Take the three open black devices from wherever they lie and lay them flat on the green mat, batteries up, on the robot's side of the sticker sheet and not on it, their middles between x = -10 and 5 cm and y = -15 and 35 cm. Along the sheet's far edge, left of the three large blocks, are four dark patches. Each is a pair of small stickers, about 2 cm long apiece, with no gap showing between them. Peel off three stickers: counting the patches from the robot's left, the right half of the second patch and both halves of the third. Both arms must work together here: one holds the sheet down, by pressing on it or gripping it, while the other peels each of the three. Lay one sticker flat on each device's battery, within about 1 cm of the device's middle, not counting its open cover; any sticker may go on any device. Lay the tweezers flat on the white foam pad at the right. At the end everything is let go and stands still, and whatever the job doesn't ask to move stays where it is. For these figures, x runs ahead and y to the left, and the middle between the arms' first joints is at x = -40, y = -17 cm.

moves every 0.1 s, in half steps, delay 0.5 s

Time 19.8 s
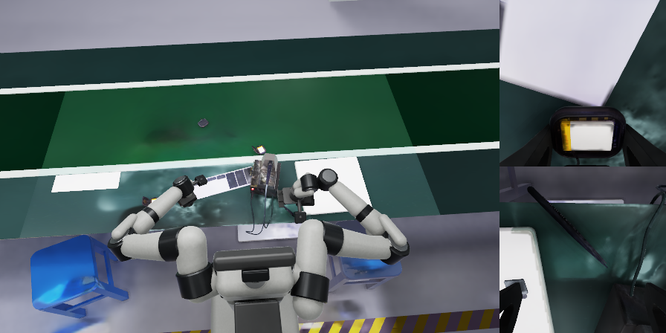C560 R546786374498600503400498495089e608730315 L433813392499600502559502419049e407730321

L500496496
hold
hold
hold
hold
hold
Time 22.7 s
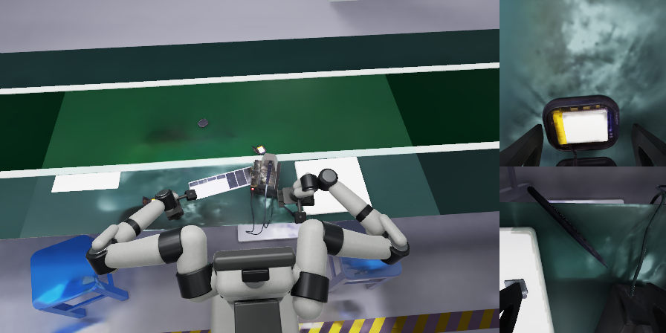C560 R546786374498600503400498495089e608730315 L421812379500600501540501408063e399716309

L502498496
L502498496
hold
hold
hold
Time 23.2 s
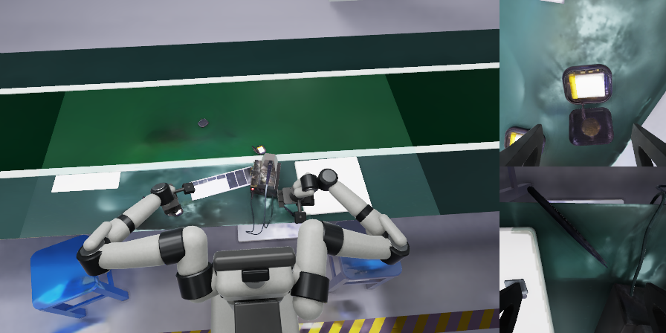C560 R546786374498600503400498495089e608730315 L421798380499600502539503408063e399707307

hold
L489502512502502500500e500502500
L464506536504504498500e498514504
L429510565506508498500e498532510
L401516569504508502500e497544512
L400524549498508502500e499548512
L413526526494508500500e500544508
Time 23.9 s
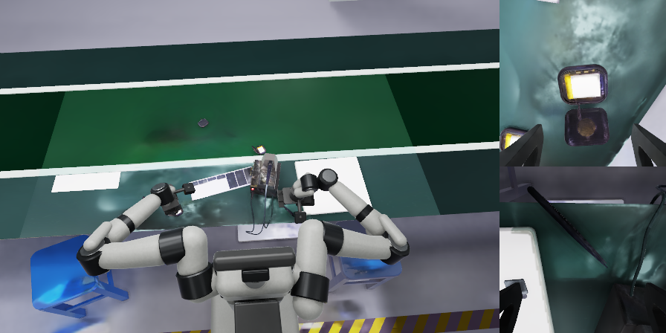C560 R546786374498600503400498495089e608730315 L421798379500600501540501408063e399707307

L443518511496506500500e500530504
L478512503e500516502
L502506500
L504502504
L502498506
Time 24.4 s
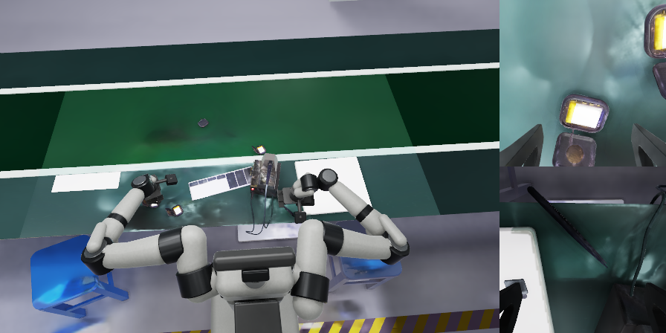C560 R546786374498600503400498495089e608730315 L400800392500600502535502406063e398714308

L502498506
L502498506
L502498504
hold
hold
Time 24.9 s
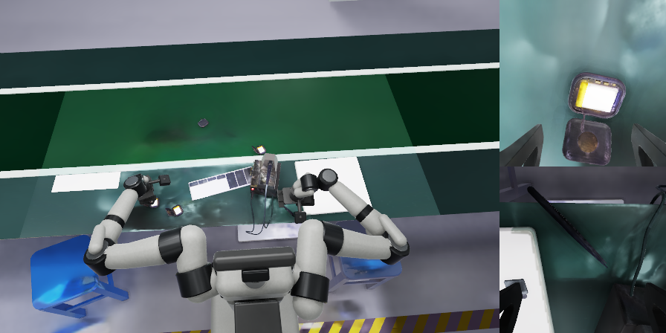C560 R546786374498600503400498495089e608730315 L394802392500600501535501406063e398717309

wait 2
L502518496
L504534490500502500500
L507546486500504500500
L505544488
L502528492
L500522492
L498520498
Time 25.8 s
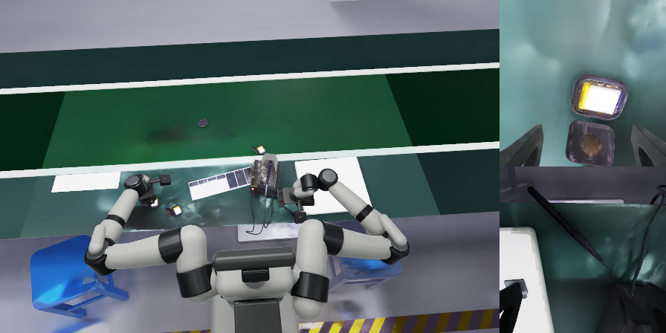C560 R546786374498600503400498495089e608730315 L395803393500600501533501406063e398718309

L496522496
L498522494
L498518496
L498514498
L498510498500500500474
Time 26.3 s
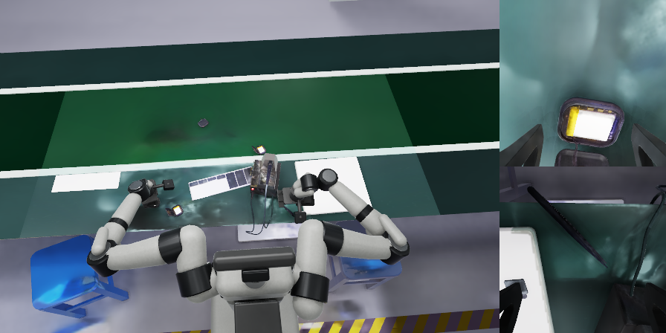C560 R546786374498600503400498495089e608730315 L397810391500600501531501405063e399721309

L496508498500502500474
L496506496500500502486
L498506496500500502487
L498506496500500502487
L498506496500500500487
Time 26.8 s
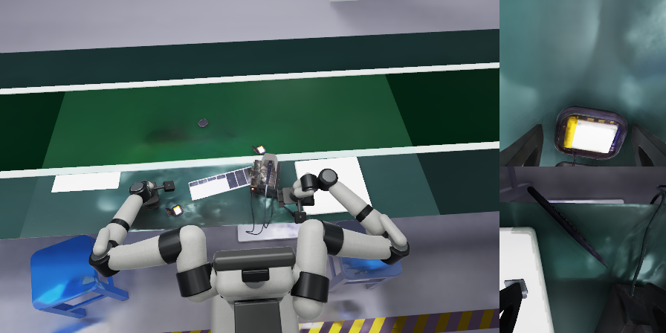C560 R546786374498600503400498495089e608730315 L397812391500600501531501405058e399723309

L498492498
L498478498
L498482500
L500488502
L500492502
